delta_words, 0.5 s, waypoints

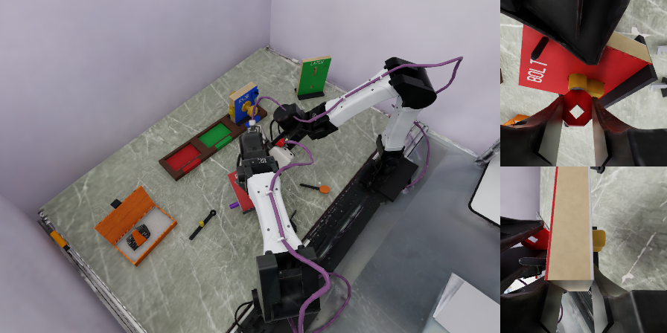R 43 817 483, -73 47 -50, 17 83 54, 30. L 5 793 437, 7 89 46, 75 26 -61, 32. Camera 939, 0 84 54, 100 0 0

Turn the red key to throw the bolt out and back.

R down 1 away 1 ccw 2 tipright 2 close 30 L right 2 down 4 near 1 tipaway 4 cw 23 tipleft 14 close 32
